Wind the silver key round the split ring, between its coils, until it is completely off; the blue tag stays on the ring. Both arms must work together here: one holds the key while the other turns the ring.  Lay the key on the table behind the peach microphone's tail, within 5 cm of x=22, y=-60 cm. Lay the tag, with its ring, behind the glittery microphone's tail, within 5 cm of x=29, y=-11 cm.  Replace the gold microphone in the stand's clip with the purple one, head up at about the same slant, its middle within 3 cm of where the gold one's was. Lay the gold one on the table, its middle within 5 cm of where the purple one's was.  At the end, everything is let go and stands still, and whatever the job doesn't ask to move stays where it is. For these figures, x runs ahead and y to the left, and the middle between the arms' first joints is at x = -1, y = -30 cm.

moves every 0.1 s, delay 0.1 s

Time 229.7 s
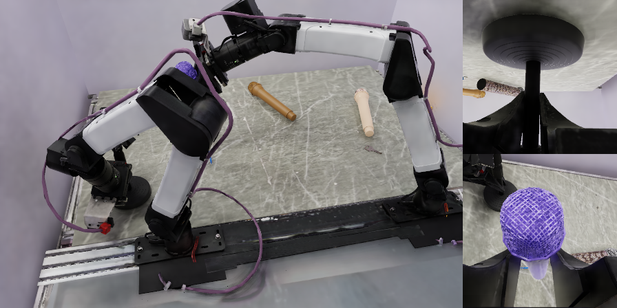C541 R473607434410543492480476595034 L431659409505587549400501508017

R488423470503489529490 L503498504503501499490
R492429475503491525490 L503498504503501499490
R493422468503489529490 L503498504503501499490
R497430472503491525490 L503498504503501499490
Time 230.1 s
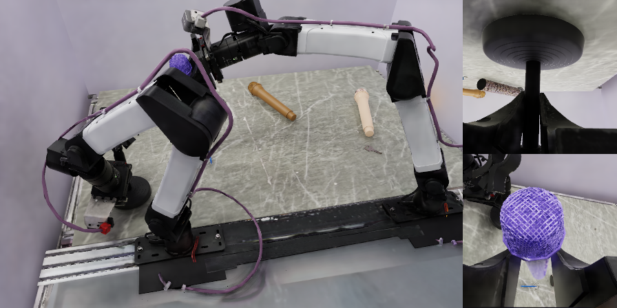C541 R470600430406531486478474594034 L431659409505587549400501508017

R498423467504489529490 L503498504503501499490
R500429472504491525490 L503498504503501499490
R502420467504488529490 L503498504503501499490
R504427472504491525490 L503498504503501499490
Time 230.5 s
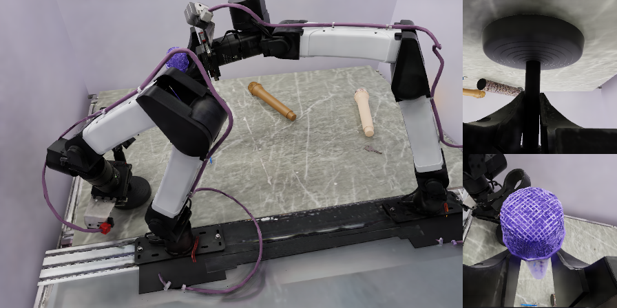C541 R467594425404519479475472592034 L431659409505587549400501508017

R507419465504488529490 L503498504503501499490
R508428471504491525490 L503498504503501499490
R508422464505489527490 L503498504503501499490
R509430470504491523490 L503498504503501499490
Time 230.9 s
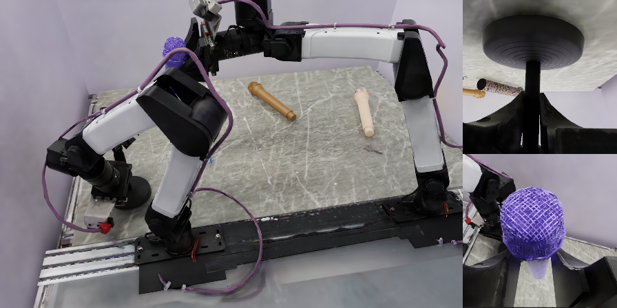C541 R466586420404507472472468590034 L431659409505587549400501508017

R509425464504490525490 L503498504503501499490
R510432471504492522490 L503498504503501499490
R501435466504493521490 L503498504503501499490
R492439461504494519490 L503498504503501499490
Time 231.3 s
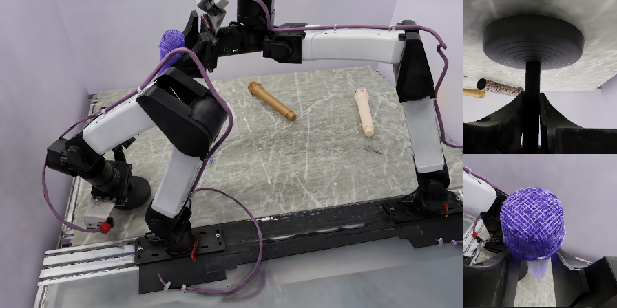C541 R465580414406498466469464588034 L431659409505587549400501508017

R492443466503496518490 L503498504503501499490
R486455468503498515490 L503498504503501499490
R483473475502500510490 L503498504503501499490
R480477481501502509490 L503498504503501499490
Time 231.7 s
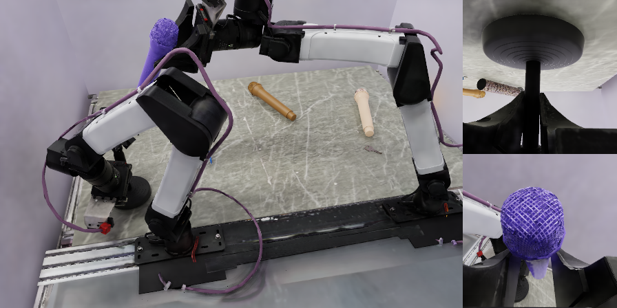C541 R462571404409490459466460585034 L431659409505587549400501508017

R484479485501502507490 L503498504503501499490
R489479486501503507490 L503498504503501499490
R492476488501503508490 L503498504503501499490
R494474489502503508490 L503498504503501499490
